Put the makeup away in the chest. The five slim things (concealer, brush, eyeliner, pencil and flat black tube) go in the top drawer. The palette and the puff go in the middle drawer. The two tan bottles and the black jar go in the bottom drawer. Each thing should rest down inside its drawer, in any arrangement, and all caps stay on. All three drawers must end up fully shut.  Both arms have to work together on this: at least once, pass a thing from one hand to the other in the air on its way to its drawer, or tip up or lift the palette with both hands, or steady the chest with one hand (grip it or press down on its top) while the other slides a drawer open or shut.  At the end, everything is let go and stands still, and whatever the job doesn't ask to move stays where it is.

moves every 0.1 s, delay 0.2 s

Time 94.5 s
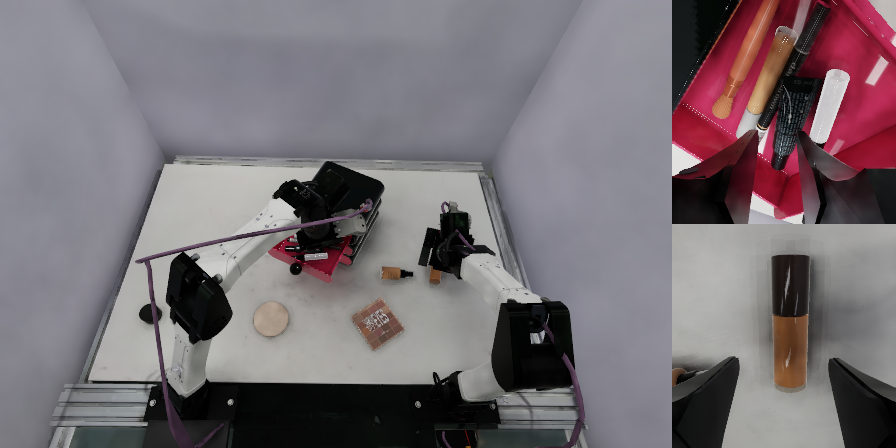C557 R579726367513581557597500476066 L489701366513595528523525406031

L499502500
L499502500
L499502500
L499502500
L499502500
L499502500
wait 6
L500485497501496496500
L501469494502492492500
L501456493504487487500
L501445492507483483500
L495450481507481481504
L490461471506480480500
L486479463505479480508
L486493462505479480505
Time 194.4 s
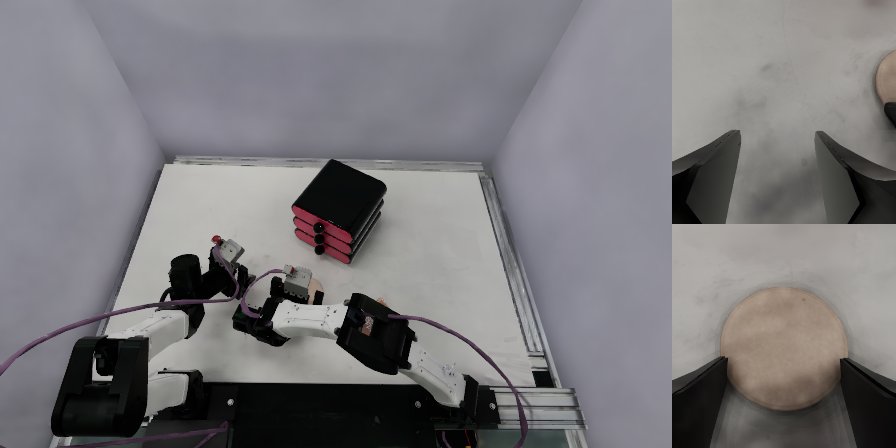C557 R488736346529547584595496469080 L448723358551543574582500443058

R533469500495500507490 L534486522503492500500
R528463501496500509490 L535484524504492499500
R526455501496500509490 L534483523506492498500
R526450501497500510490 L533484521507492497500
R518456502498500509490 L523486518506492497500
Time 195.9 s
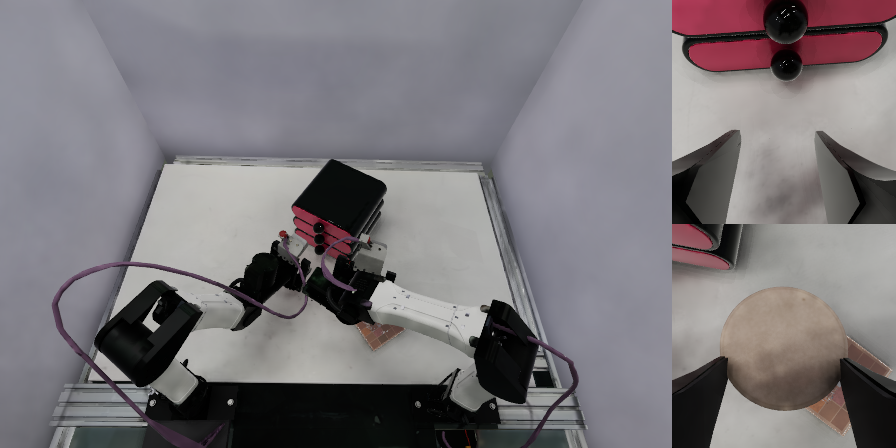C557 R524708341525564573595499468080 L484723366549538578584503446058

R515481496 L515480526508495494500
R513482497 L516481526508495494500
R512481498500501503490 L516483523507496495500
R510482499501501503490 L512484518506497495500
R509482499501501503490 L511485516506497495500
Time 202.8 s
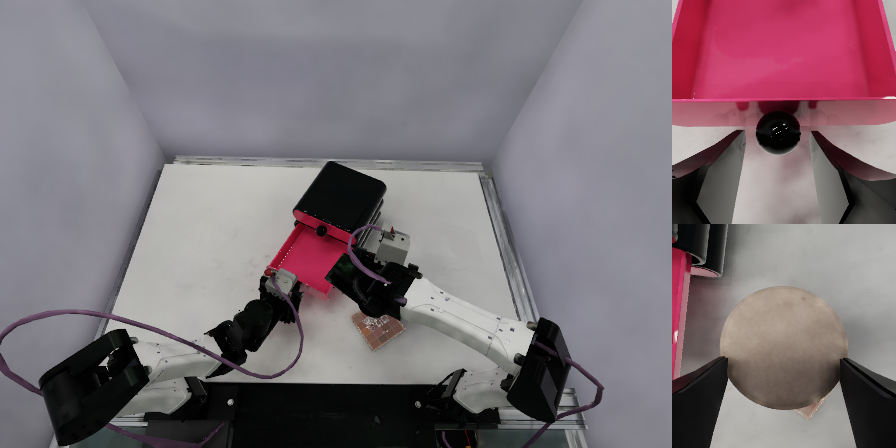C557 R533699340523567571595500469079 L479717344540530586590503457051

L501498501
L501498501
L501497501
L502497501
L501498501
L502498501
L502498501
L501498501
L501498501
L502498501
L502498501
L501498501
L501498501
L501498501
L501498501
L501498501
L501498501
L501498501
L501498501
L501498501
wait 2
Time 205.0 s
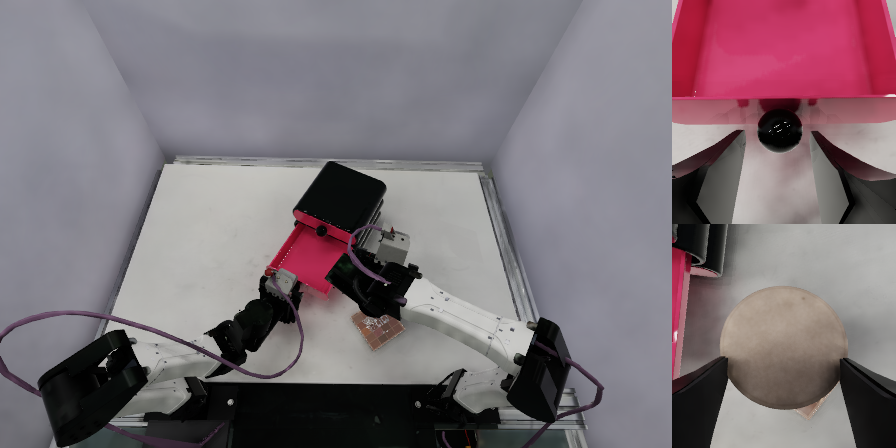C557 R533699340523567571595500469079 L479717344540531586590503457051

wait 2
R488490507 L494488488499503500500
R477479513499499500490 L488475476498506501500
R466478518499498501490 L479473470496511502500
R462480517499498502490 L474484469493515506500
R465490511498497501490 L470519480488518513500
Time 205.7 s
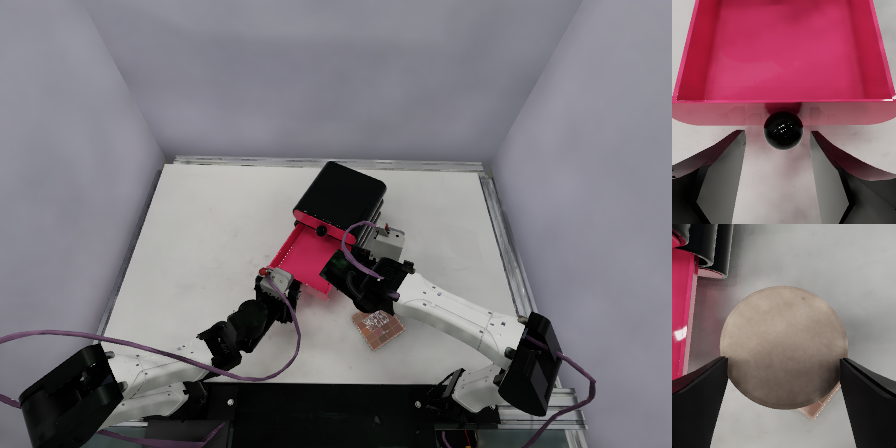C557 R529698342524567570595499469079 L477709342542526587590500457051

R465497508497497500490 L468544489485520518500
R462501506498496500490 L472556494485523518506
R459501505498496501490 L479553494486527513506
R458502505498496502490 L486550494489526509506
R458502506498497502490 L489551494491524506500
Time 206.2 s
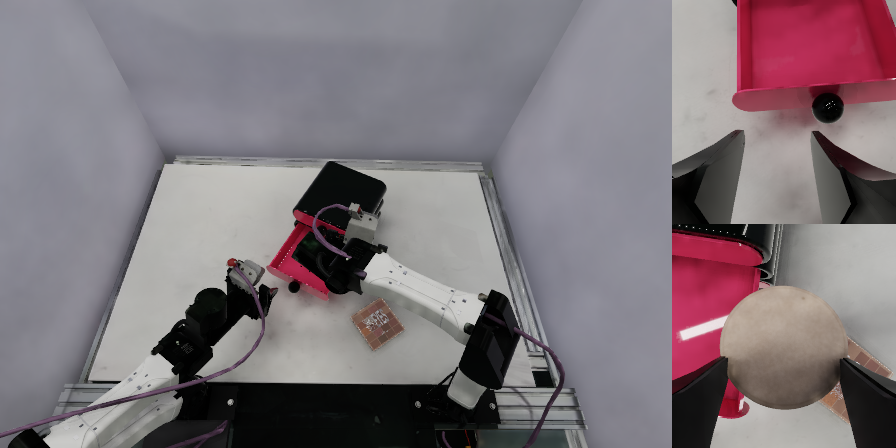C557 R514697350523568570596498471079 L462707343549533581585502447056

R459504507498498502490 L491545496495520503500
R460505506498498502490 L492537500500516501500
R462509507498499502490 L494528503503513500500
R464510507499499502490 L496521503504511499500
R469514509 L499514500505510499500
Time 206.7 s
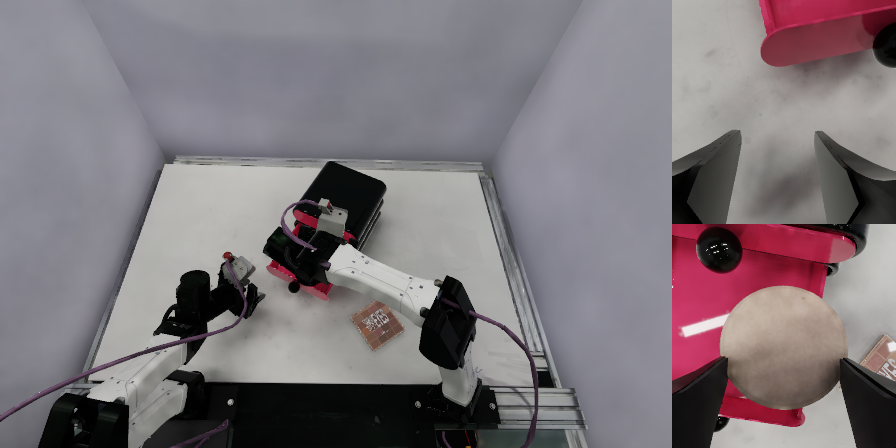C557 R500702356521568570596498473079 L454724346556546569578499438058

R475516508 L500509498505509499500
R482511505499499503490 L502508495504508499500
R485508506500499504490 L503509491501507499500
R487505508501499505490 L504510489500506500500
R488505508501499505490 L504511488499505500500
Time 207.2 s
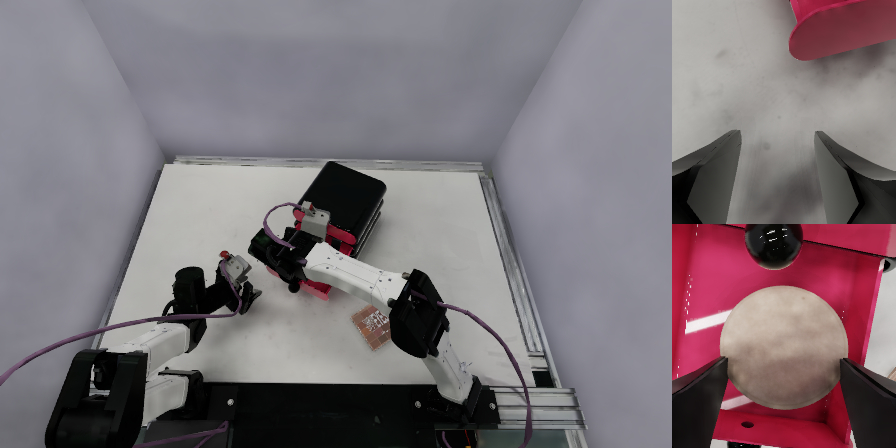C557 R494710359523569569596495473079 L452726350559543569576501435058

R490507508500499504490 L503512488498505500500
R493509506499498502490 L503513487497505500500
R495509504 L503513487497505500500
R497509503 L503512487498504499500
R498510503 L503511487498504499500
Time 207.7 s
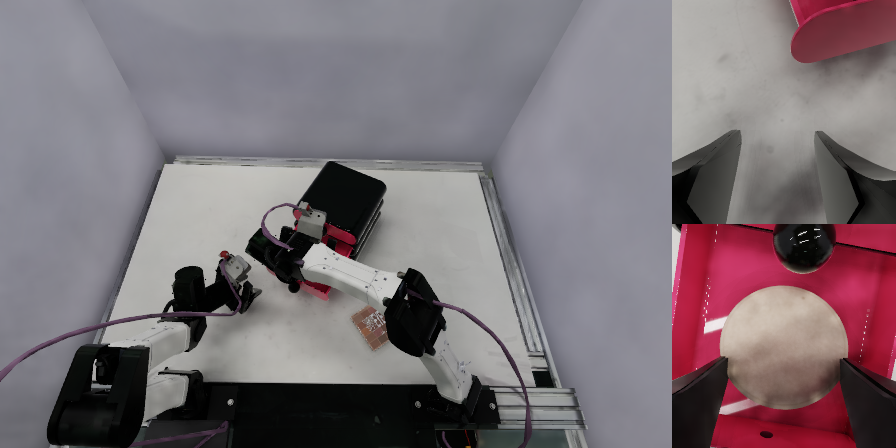C557 R490712361520568571596499473079 L452726350560542569575502434058

R498510503 L503511487498504499500
R499509502 L503510488497504500500
R498508501 L503506492498503500500
R498505500498499501514 L502503496
R497504499498499501510 L501503497
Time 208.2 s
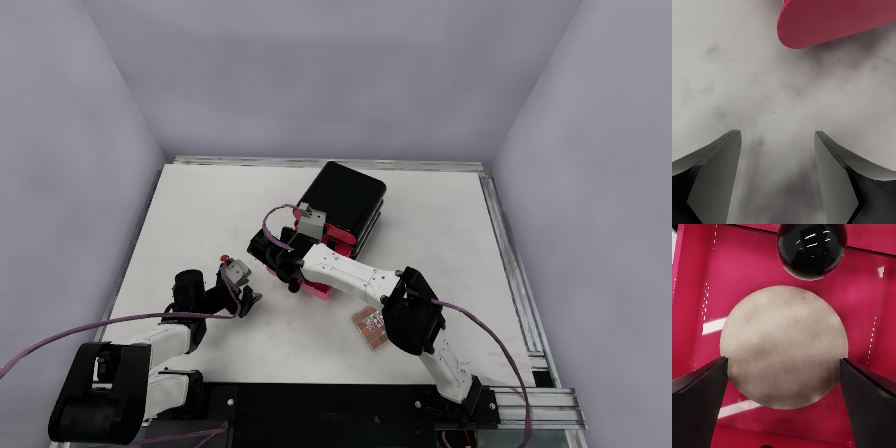C557 R490714362520568571596499474079 L452728348562542567573501432058

R498503499498499501510 L500503498
R498503499 L500502498
R498503499 L500502499
R498503499 L500502499
R499503499
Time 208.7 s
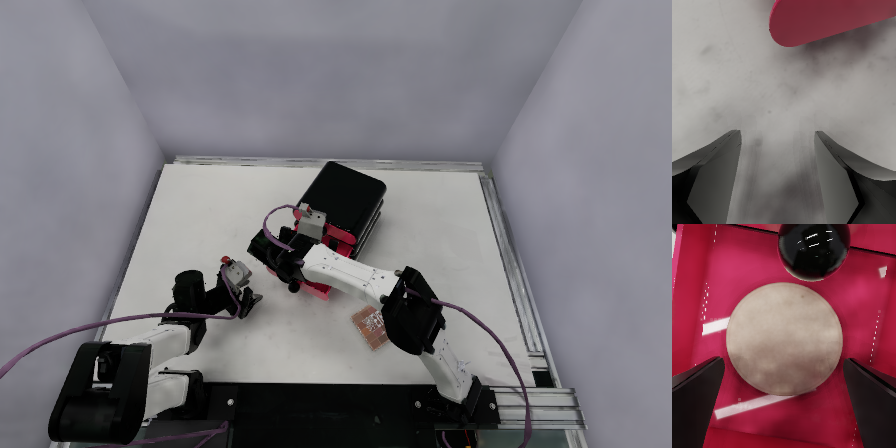C557 R490715363520567571596499474088 L453728347562542566572501431058

R499502499
hold
hold
hold
hold
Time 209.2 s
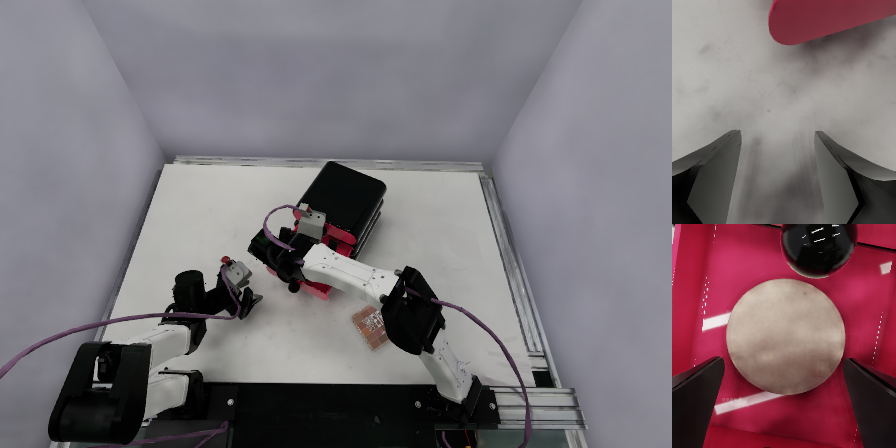C557 R490716362519569570597499474088 L453728347562542566572501431058

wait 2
R502485495
R504471490
R505458486
R515449486 L509494494
R524445485502501503500 L518488488
R524453486502501503500 L518487488
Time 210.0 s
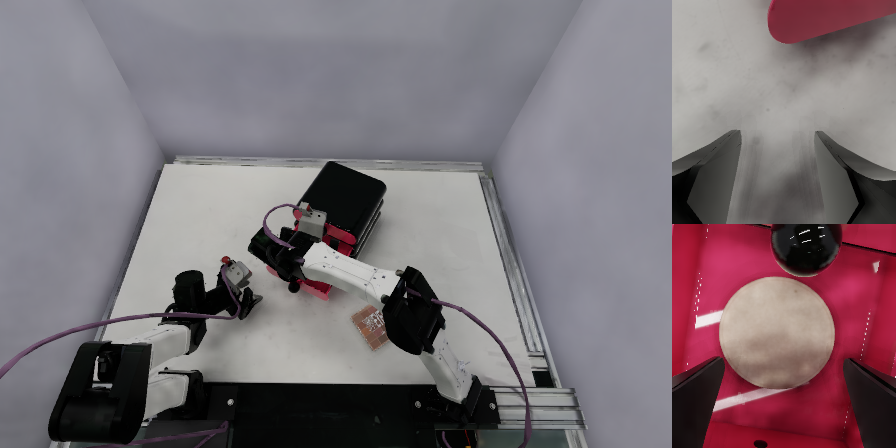C557 R491713361521570569597497474088 L453729347562543565572501431058

R531463483501500503500 L521486486501495499500
R536476482500499503500 L521491485499490499500
R542490478494493502492 L529496480499486498500
R540491481490487506492 L529494482501481498500
R535489484488483509488 L525497487502476497500
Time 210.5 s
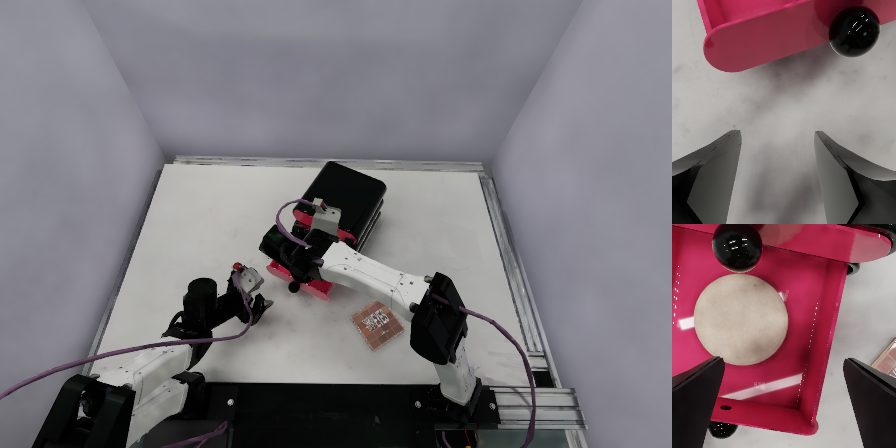C557 R501704355521571568597495475087 L463723341564541565571503429058

R530491484486479511494 L522497492504472496500
R526496481485477510490 L520494497507469495500
R524501479484475510494 L521491500509467493500
R525503478484475509490 L523487502511467491500
R525504477484474510494 L529476506513467488500
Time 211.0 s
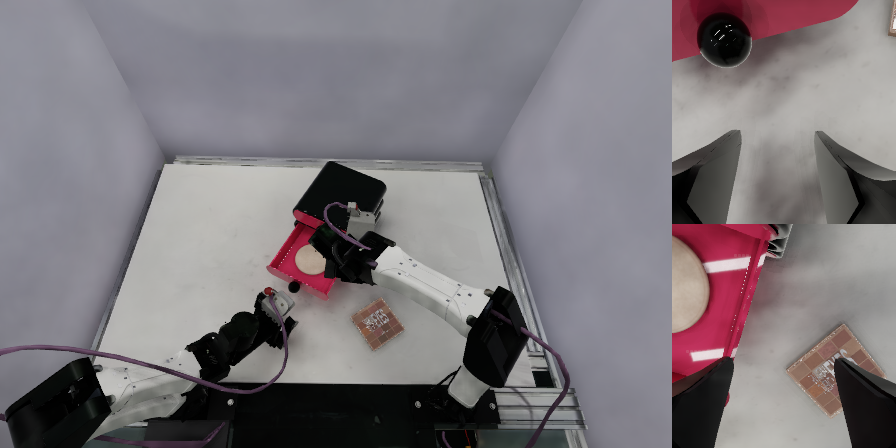C557 R519706349507583555600497491072 L478727328555544571577506437058

R524504477485474510491 L537467507515468484500
R524505477485474510494 L541467505515469482500
R524508477485473510491 L538475500513470484500
R524510477485473510494 L535482497512471486500
R524514476484473510494 L533486495511472489500
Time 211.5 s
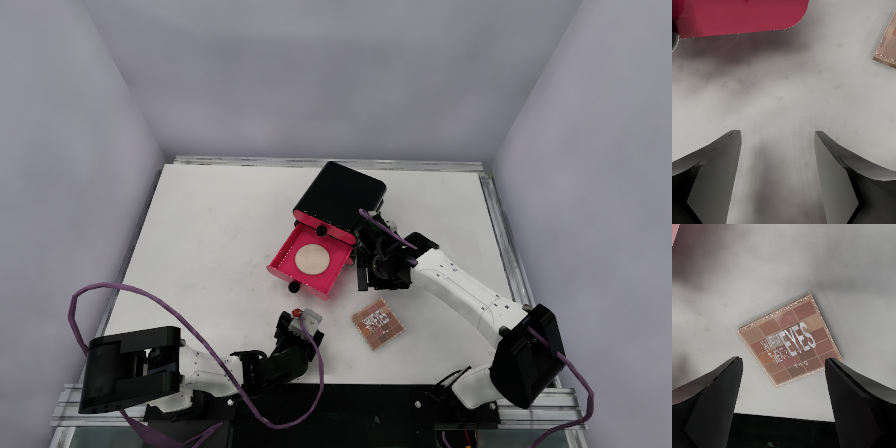C557 R534712341489594532599507516058 L492728324533535588592510461058

R523516475484473510500 L530489494510474492500
R516522477483473509500 L528493493508480495500
R510529479482473509500 L525495493507485498500
R501531483484475508500 L524497493506490500500
R497529486485479507500 L527497493506493501500
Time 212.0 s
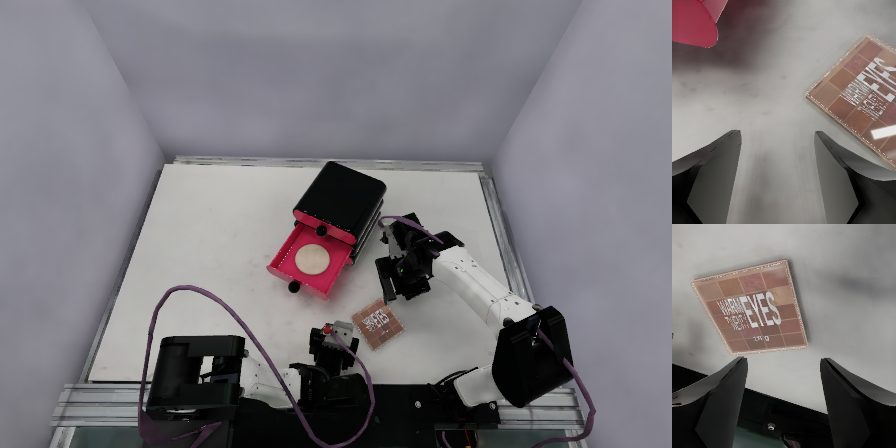C557 R544719336477597512592518534053 L508727320517528595598502482058

R494515489491485507500 L518493496506495501500
R494507494495489507500 L518492496506496501500
R494503496497493506500 L517491496506497501500
R494503497497494505500 L522490496506497500500
R494502497497496504500 L516490497506498500500
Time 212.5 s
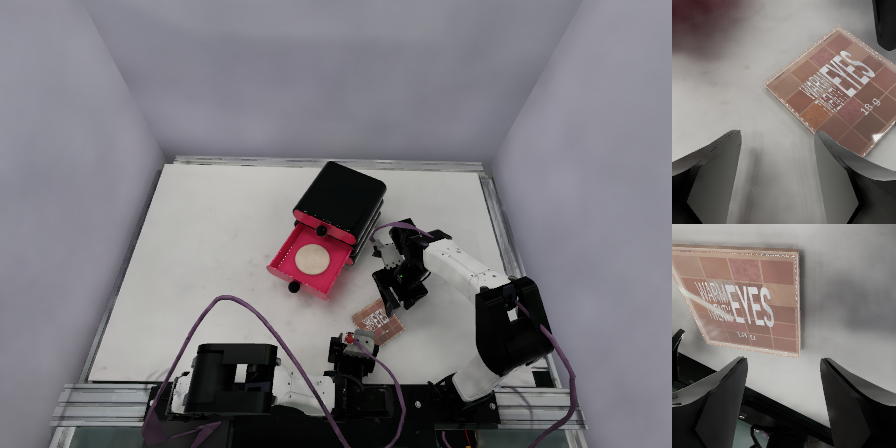C557 R545729333473596492582528549053 L519730317511528595599503487058

R494501497497497504500 L511490498506497500500
R494498498498498505500 L509489499506497500500
R494498499498498505500 L512489499507498500500
R494498499498499504500 L511488498507498500500
R494498499499499504500 L509488498507498500500
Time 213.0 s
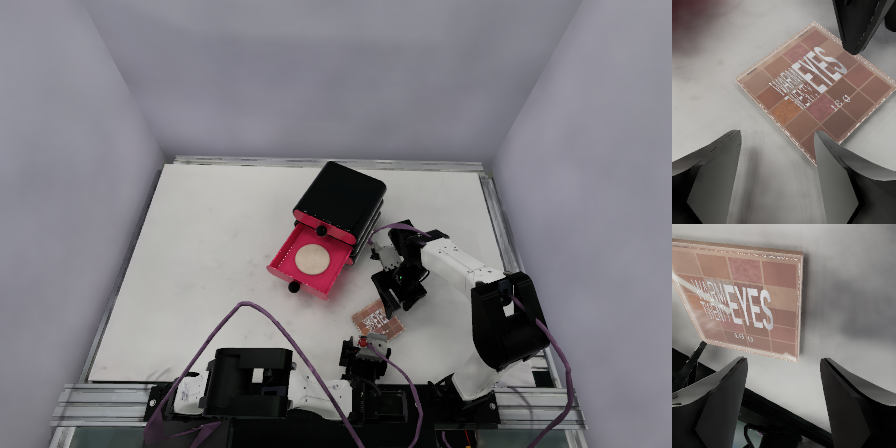C557 R545731332472595488581530551053 L525731316511528595599503488058

R494497499499499504500 L511487499506498500500
R494496499499499504500 L510487499506498500500
R494497499499499504500 L509488500506498500500
R494497499499499504500 L506488500506499500500
R495497499499499503500 L503488500506499500500
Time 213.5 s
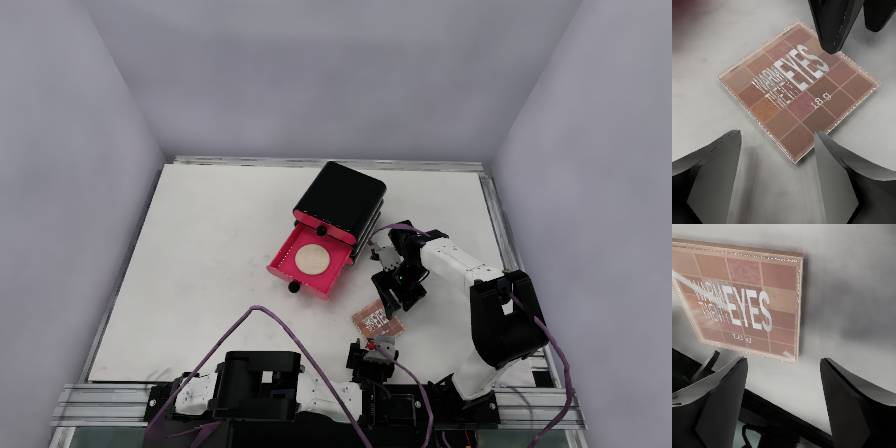C557 R545731332472595487580530552053 L528732315510528595599503488058

R496497500 L501487500506499500500
R497498500 L502487500506499500500
R498498500 L501487500506499500500
R499498501 L501487501506499500500
R500498501 L502488501506499500500
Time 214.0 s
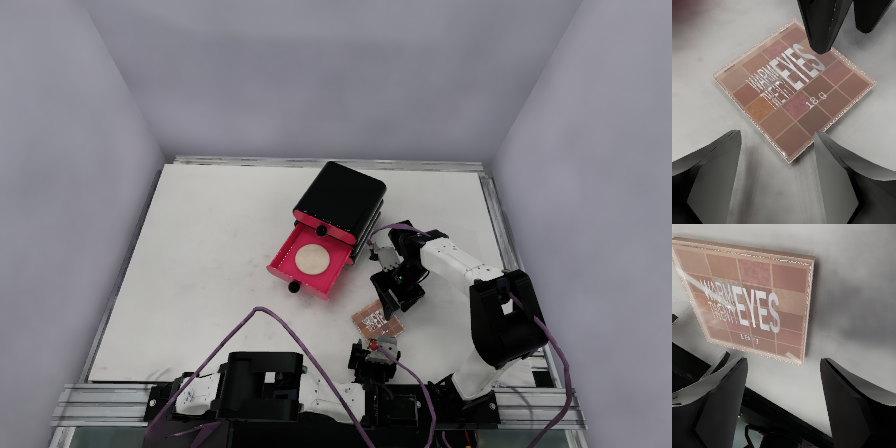C557 R544731332469594486579533552053 L529732315510528596599503488058

R500498501 L502490501505499499500
L501493501503499499500
L499498501
hold
hold
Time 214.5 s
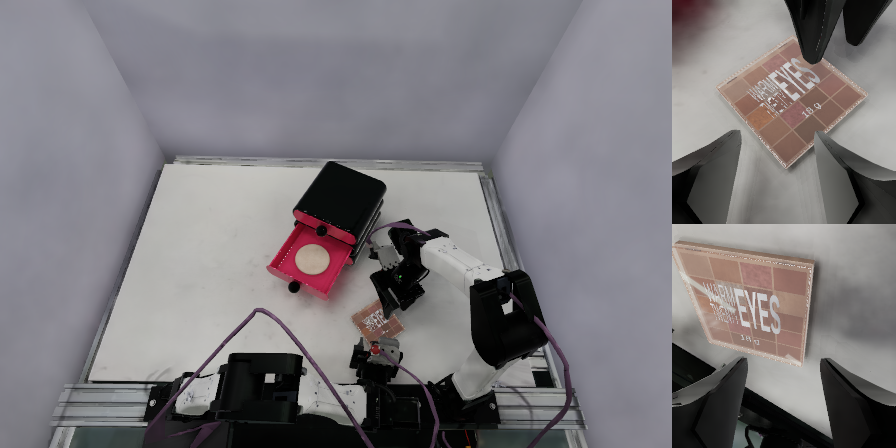C557 R544731332469594487579533552053 L530728315510522597599503489058

L500502500
hold
L500502500
hold
hold
hold
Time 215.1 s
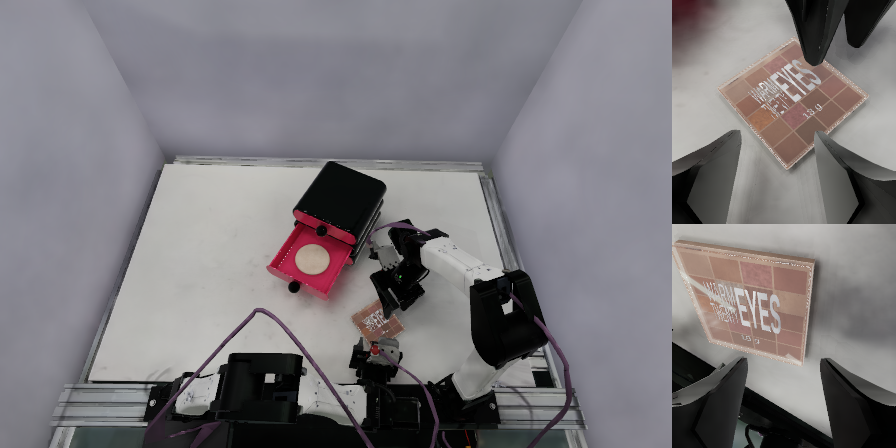C557 R544731332469594487579533552053 L530728315509522597599503490058

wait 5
R500506500 L504507498499502501500
R500511499500499500500 L507512497499503501500
R500513498 L508514496499503500500
R500517497 L506516496499503501500
R500518496500498500500 L503514496
R500518495 L502513496
R500518495 L501514496
R499517495 L500515497
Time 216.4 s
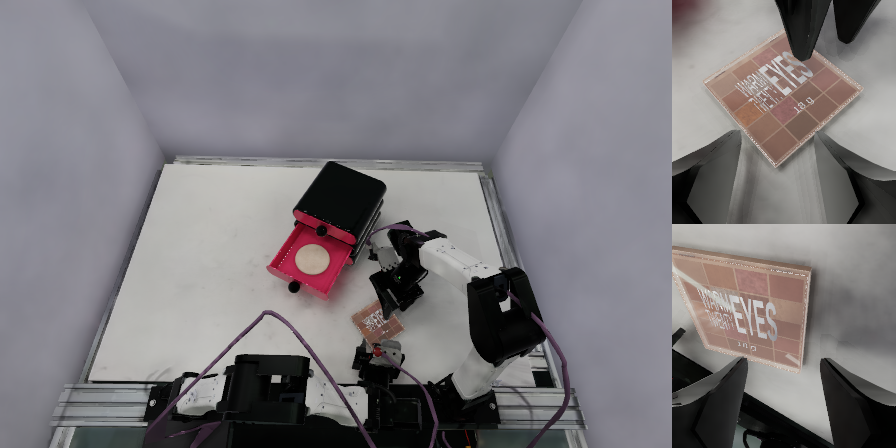C557 R544733332469594486579533552053 L532732315511521597599502489058

R499517495 L499515497499502502500
R499516494 L499513497
R498513494 L498510497
R499510494 L497508497499502502500
R499508494 L497507497499502502500
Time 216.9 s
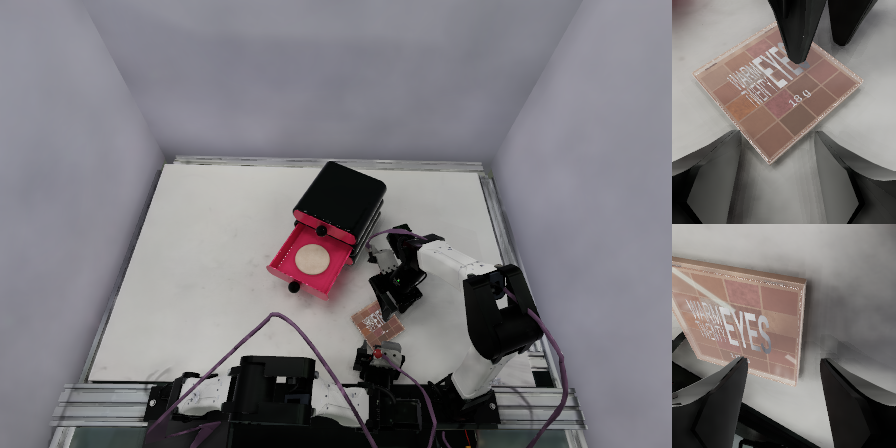C557 R544737332469594487579533552053 L533735315511521597599501488058

R499508494 L497506497499502502500
R499508493 L497506497499502502500
R499508493 L497505497499502502500
R499507494 L498504497
R499504497 L498504497498501503500
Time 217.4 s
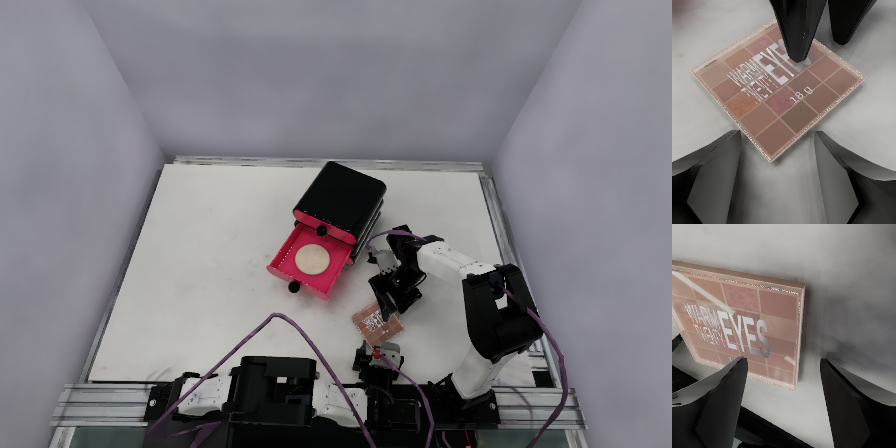C557 R543737332469594487578533552053 L532736315512521597599501488058

R500502499 L498504497498501503500
L498504497498501503500
L499503498498501502500
R500501499 L503501501
R500501500 L507499504
R500501499 L512499507
L516499509
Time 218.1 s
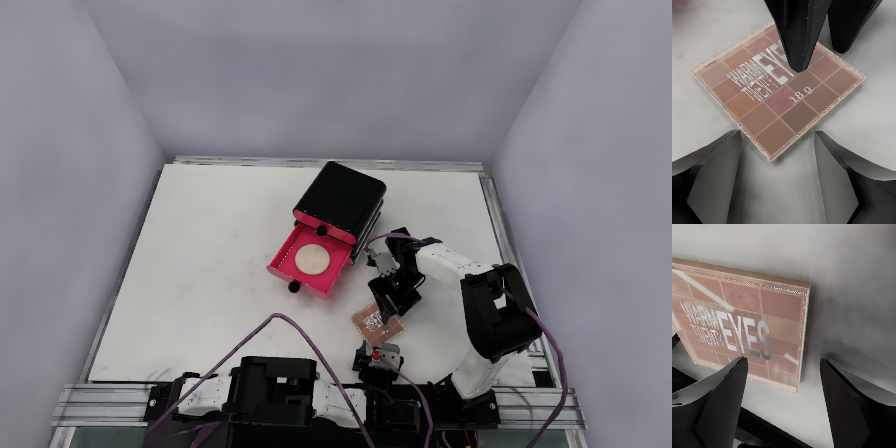C557 R543738331469594486578533553053 L532736315512520597599501487058

L519499512
L523499512
L519500512
L514500511499499497500
R496500497 L509500509500499497500
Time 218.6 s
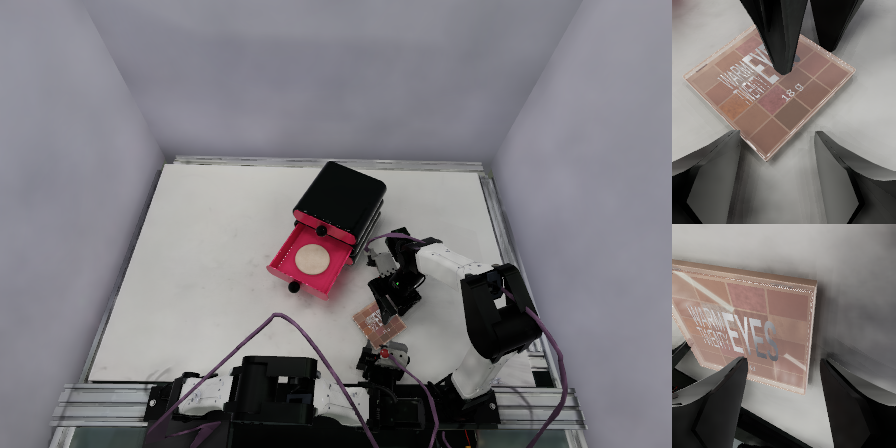C557 R543738331469594486578533553053 L536735315514522596599506485058

R492499494 L507500508500498497500
R490497493499500501500 L506500507500498496500
R487494491498500503500 L504501506500498496500
R489493490497507505500 L502501505500504496500
R490492489497513506500 L500501504500509496500
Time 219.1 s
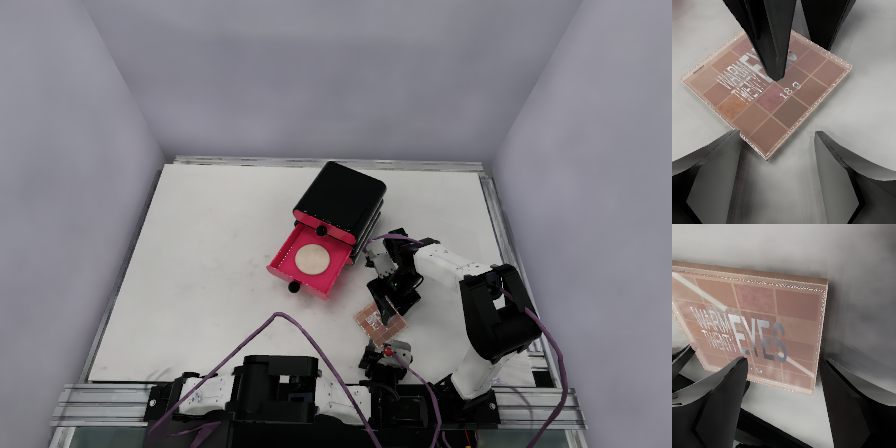C557 R543738331472595487578531554053 L537735315514522596599507484058

R490491488497519507500 L498500505499515496500
R492490487496522507500 L501499504499518498500
R493489489496524507500 L504498505499520500500
R494488491496525507500 L506498505499521500500
R494487492497526507500 L505498505499523501500
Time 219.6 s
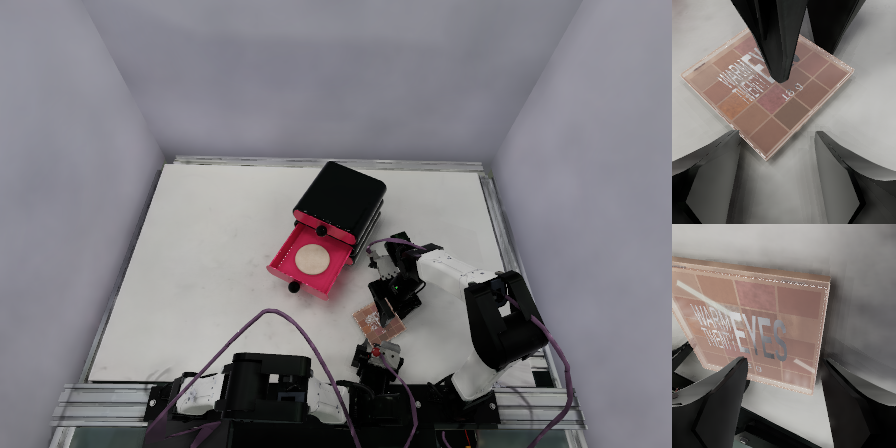C557 R543738329470595491584531544053 L534736315525521594596503473058

R493486493497526507500 L505498505499524501500
R492484495498526507500 L506498505500524501500
R491484498499526506500 L506499504500524500500
R490484499500526506500 L506498503500524500500
R489484500501526506500 L505498503500525500500
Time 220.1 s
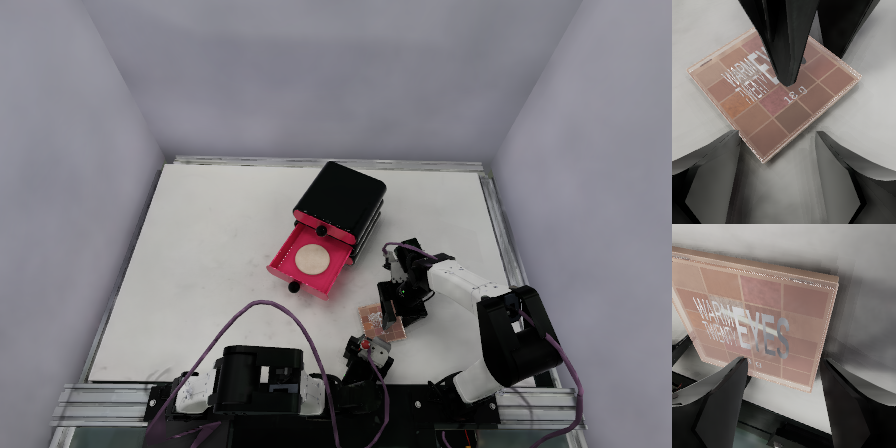C557 R545737325469595498593530518053 L532736316548522585587502451059

R489484501501526506500 L506498502500525501500
R488484503502526506500 L506498502501525501500
R488484504502525506500 L505499501501525501500
R487484505503525505500 L505499500501526500500
R486483506503525505500 L504498500501526501500
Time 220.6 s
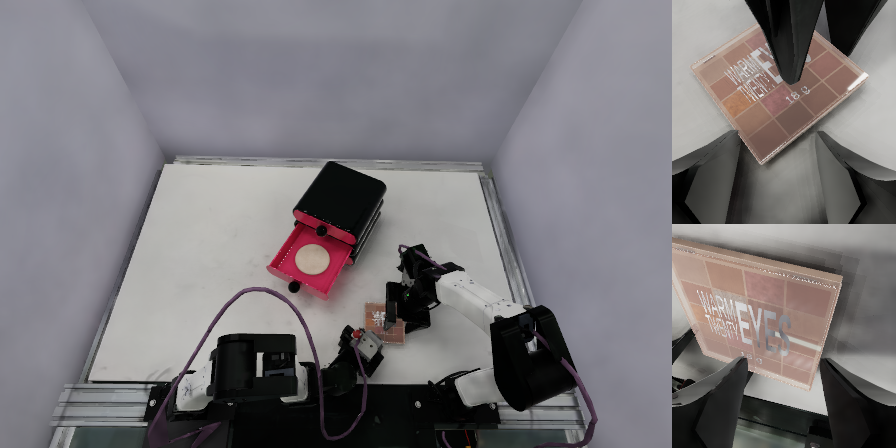C557 R546736323472596505596528495053 L531736318565523573574501433059

R486483507503525504500 L504499499501526501500
R485481509502519500500 L505499497501520501500
R484480510500513497500 L506500495501515500500
R483477513499508493500 L506500494501509500500
R481474518500506491500 L505500494501506500500
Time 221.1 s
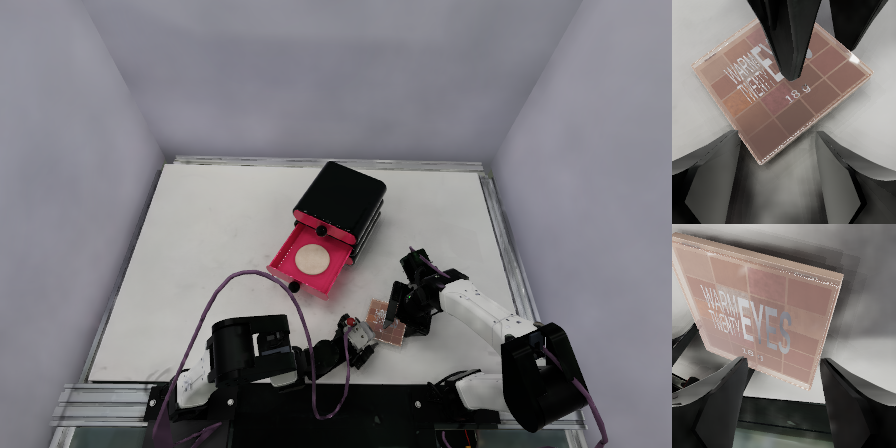C557 R545733320480598509593522472053 L530736320580523556557501418059

R480474520500505490500 L506500495500504500500
R478474520501505490500 L506500495500503500500
R476475521501505491500 L507499496500498499500
R475476521502505491500 L508499497500494499500
R474479520502506492500 L509499498500488499500
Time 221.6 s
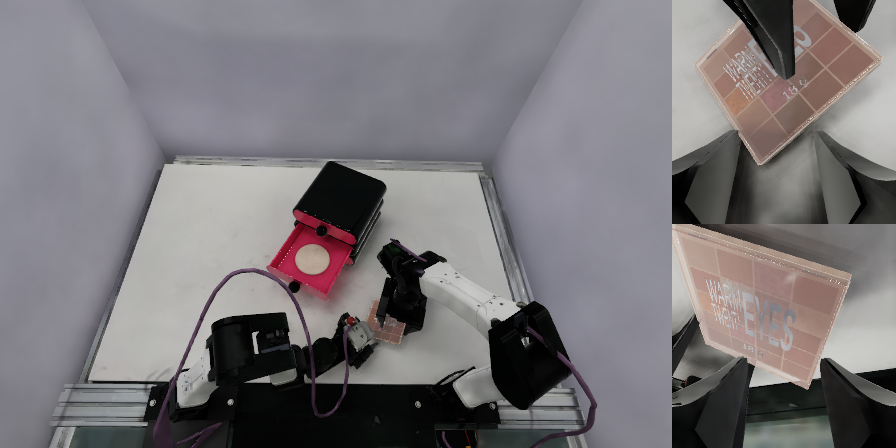C557 R544728321499600501596501472053 L530736320580523555557501418059

R475482519503506493500 L510499500499486498500
R478485517503506495500 L511499501499486498500
R479488516503505496500 L512499502498487497500
R480489516504505497500 L512499503498488497500
R480490516504505497500 L512499503498488496500
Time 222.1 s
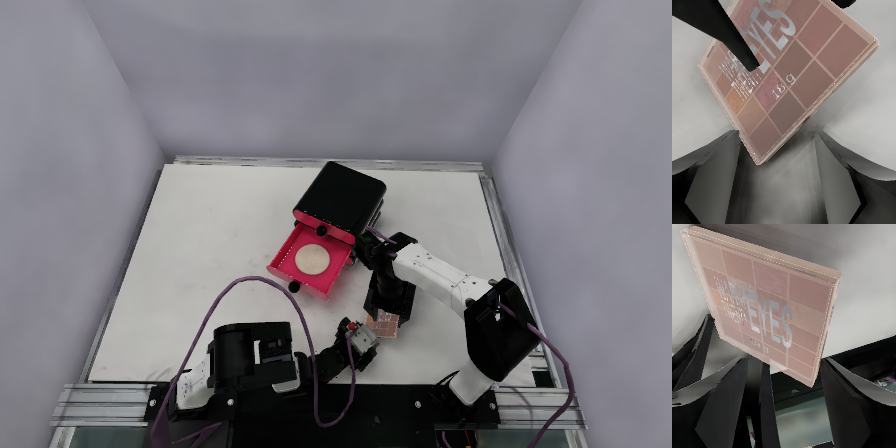C557 R539722323516599496595483472053 L530736320572523566567503426059

R479492515504505497500 L512499504498488496500
R482493514504505499500 L511499503498491496500
R485496513505505501500 L510498502498494497500
R487497512506505503500 L510499501499497497500
R487497512506504504500 L510499501499498497500
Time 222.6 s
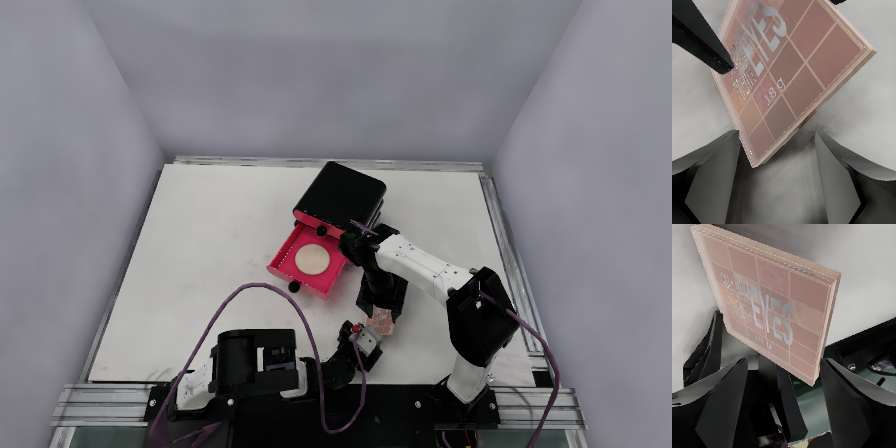C557 R537720325525597493593474473053 L531736321563523575576502435059

R487497512506504504500 L510498501499499497500
R487497512506503504500 L510499501499499497500
R488498511506503504500 L510498501499499497500
R490500510504502504500 L509498501
R492502508503502503500 L508498499
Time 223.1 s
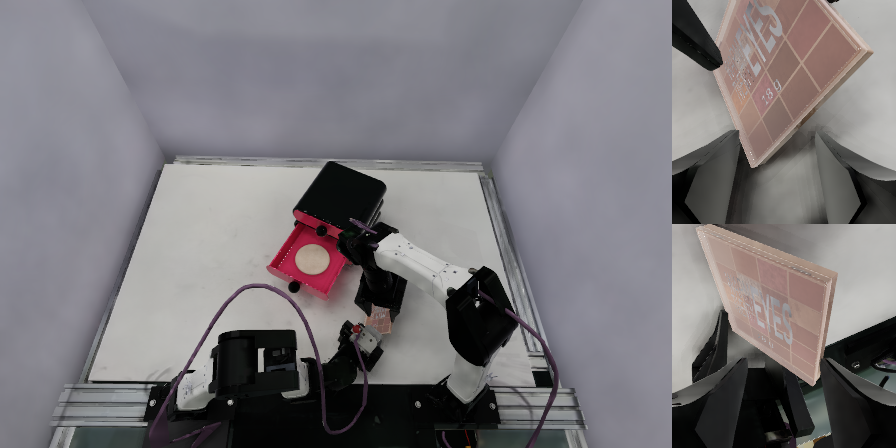C557 R535719325525597494592475470053 L531736321561522576578502437059

R492503507503501503500 L507498499
R492503507503501503500 L507498499
R493503507503501503500 L507498498
R493503506503501503500 L507498498
R490502507502501503500 L507498500499497497500
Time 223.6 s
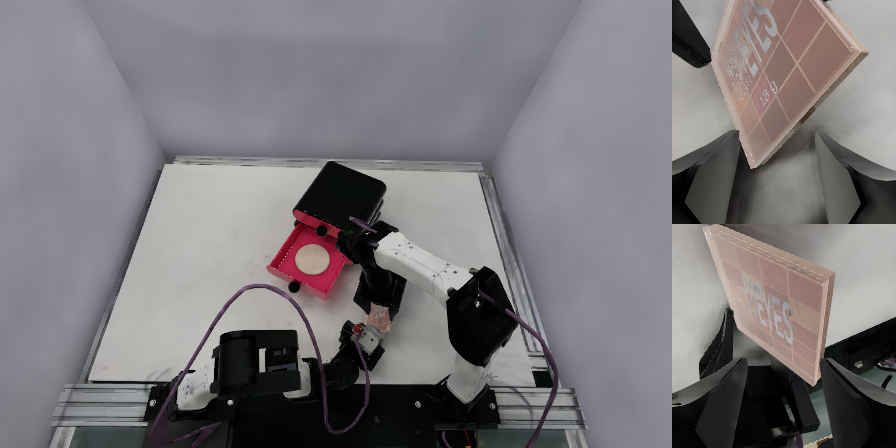C557 R535719326525597495592475469053 L531736322560522577579502438059

R488500508502501502500 L507498501499493497500
R485499508 L507499502498489497500
R484499508502500501500 L507498502498488496500
R483500508 L504499502498489497492
R482500508 L501499503498491497492
R484501507 L498498504498492497485
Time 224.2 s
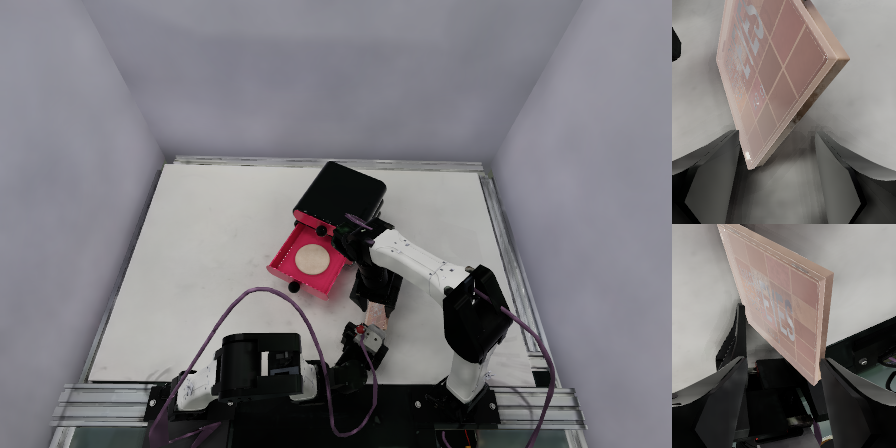C557 R532717327525597496592475469053 L532736322552522583585501447058

R486502507 L497498504498493497490
R491503505 L495498505499493497482
R496503503 L494499505499493497487
R501503502 L493499505499492497479
R504501500498500497500 L492499505498492497486
